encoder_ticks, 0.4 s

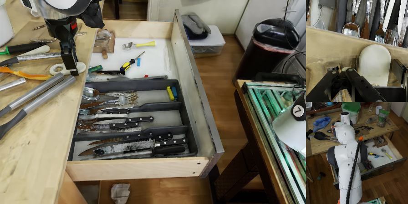R joints -10 40 1 -81 -1 121 -26, 715 -121 227, 0 0 -100, -28 96 0, 61. Camera 496 359 630, -4 -66 -75, -100 -1 6
1931,2508,2058,1127,2037,3426,1755,61

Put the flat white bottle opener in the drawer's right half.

1932,2507,2058,1129,2038,3426,1755,8
